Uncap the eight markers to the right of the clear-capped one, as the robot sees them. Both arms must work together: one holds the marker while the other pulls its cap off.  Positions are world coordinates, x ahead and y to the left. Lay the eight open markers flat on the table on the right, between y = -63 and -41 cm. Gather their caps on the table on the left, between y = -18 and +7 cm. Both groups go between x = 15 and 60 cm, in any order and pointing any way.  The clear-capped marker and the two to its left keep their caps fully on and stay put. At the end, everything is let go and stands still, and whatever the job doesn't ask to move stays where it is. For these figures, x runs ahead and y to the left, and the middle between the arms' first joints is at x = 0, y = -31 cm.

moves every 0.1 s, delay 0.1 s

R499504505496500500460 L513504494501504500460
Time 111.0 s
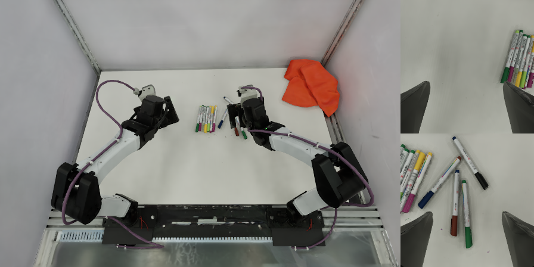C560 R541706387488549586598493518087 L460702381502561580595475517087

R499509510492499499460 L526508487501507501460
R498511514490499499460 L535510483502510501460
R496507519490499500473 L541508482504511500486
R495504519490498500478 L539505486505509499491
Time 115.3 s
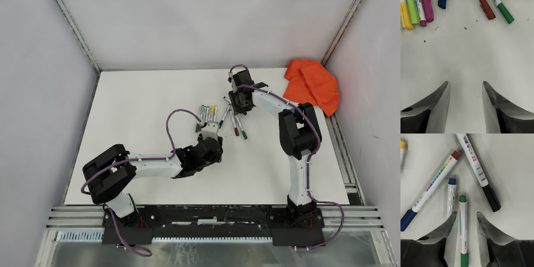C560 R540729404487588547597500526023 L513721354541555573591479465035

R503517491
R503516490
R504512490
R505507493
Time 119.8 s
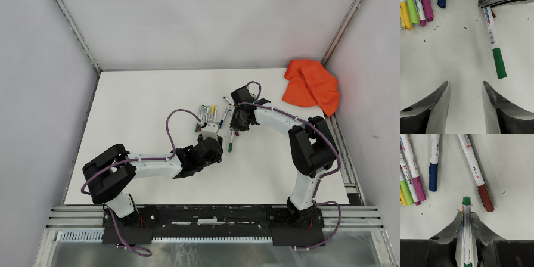C560 R533726381488589544593525475009 L513721354541555573591479465035

R482474521515513512491
R481475520515513513491
R481474521515512513491
R482472522515509511491
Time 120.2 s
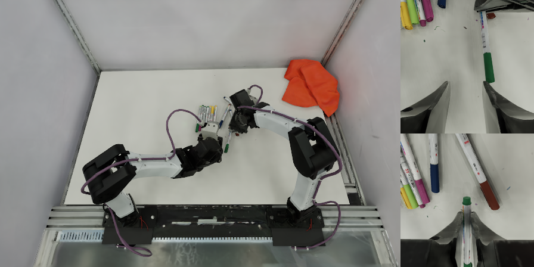C560 R532728379488588545589529466009 L513721354541555573591479465035

R483470524515506509491
R485468525516504508491
R486469525515503507491
R486469524515503507491
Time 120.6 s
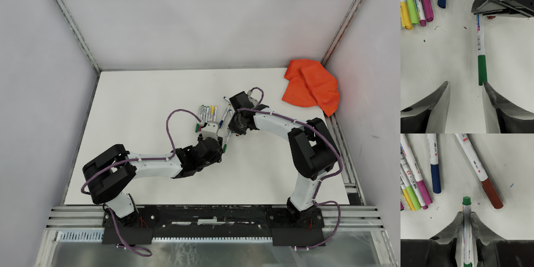C560 R531728379488588547587532462009 L513721354541555573591479465035

R486470524514503506491
R487472522514502506491
R489477519511501505491
R492484516508501504491
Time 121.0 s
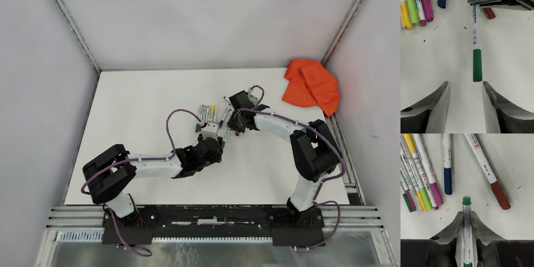C560 R529724382486584553585537463009 L513721354541555573591479465035

R495491511505501502491
R497495507
R497497504
R498498502
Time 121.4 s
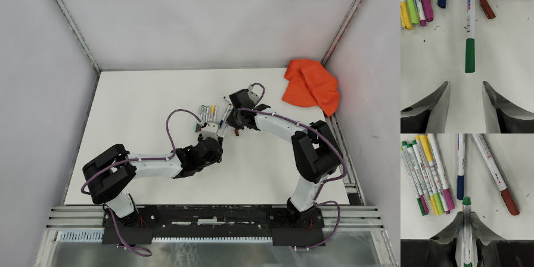C560 R528721385485580558584541465009 L513721354541555573591479465035

hold
R500502499
R500503498
R500504498
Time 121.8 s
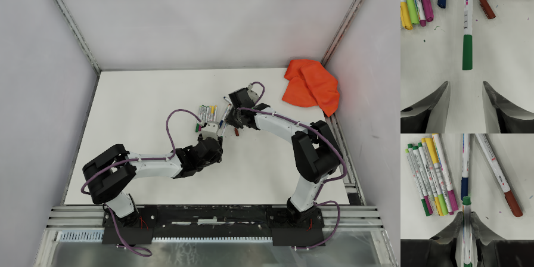C560 R527720385485579559584542465009 L513721354541555573591479464035

R501503498
R501503498
R501503499
R501503498
R501503499
R501503499
R501503499
R501503499
R501503499 L504498512
R501503499 L509496524
R500503499 L512495528
R500502499 L511497527
L506501514500502502500
L504503505500503503500
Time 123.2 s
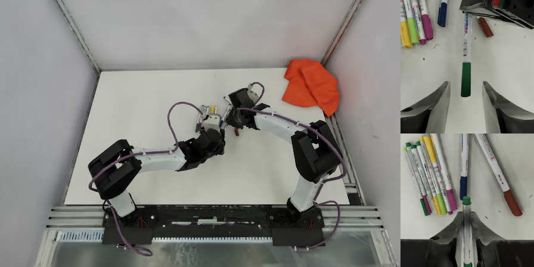C560 R528721385485580558584541465009 L516719361541554573591477466035

L503503502500502503465
L502502502500502502465
L502502502501501502479
L502502502501501502491
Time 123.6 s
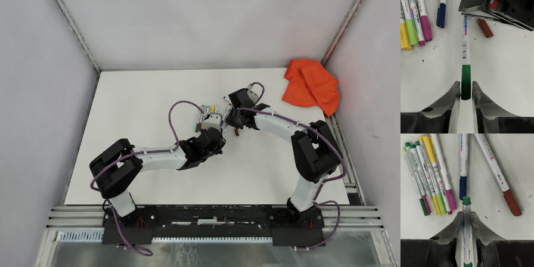C560 R528721385485580558584541465009 L516719361541555573591478465011

L502501502501501501491
L501501502500501501491
R503497505502502499491 L498500495499502501491
R508493511506505497491 L496500488498502502491
